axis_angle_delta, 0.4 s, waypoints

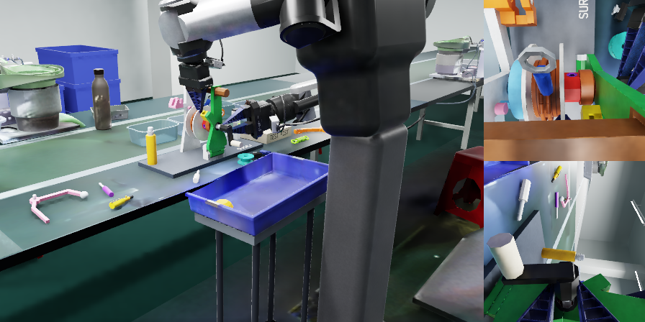R 367 59 117, 25 94 -21, 0 22 98, 24. L 450 90 165, 1 -22 -98, -100 -2 0, 4. Camera -569 1004 473, 64 -69 -33, -73 -68 1

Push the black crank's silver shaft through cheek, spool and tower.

right position: 0.5 0.0 0.0; rotation: 0.59 0.52 0.62 0.8; gripper: 0.0
left position: 0.0 0.0 0.0; rotation: -0.58 -0.22 0.78 0.3; gripper: 0.0
